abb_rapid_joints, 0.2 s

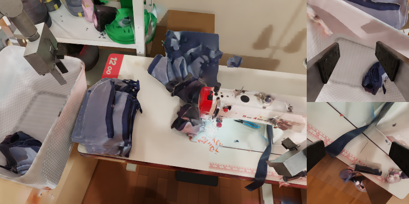R joints 135 -61 -91 -115 42 137 -18, 414 -425 112, 31 2 -95, 59 -78 18, 94. L joints -155 -61 143 -81 -78 103 28, 565 380 211, -8 -26 -96, -94 -29 16, 54. Camera 66 -30 930, 52 8 -85, 15 -99 0
T_ROB_R: MoveAbsJ [134.6,-61.1,-91.5,-115.3,41.8,136.8,-17.8], vmax, fine, tool0;
T_ROB_R: g_MoveTo 94.0;
T_ROB_L: MoveAbsJ [-155.1,-60.8,142.5,-80.6,-78.1,102.7,28.1], vmax, fine, tool0;
T_ROB_L: g_MoveTo 53.6;

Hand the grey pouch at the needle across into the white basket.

T_ROB_L: MoveAbsJ [-160.4,-68.8,140.0,-68.5,-75.4,105.0,28.8], vmax, fine, tool0;
T_ROB_L: g_MoveTo 58.2;
